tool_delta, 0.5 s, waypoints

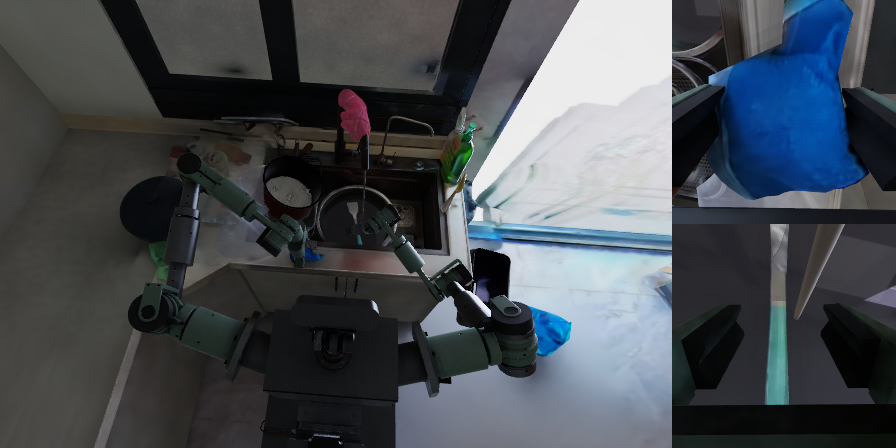R 113 1388 733, -6 90 43, 99 -1 16, 51. L -105 1165 533, 3 98 21, -11 21 -97, 65. Camera 1439, 1 88 48, 100 -1 0

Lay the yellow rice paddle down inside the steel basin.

R525539380490512512501 L584418497501499496494
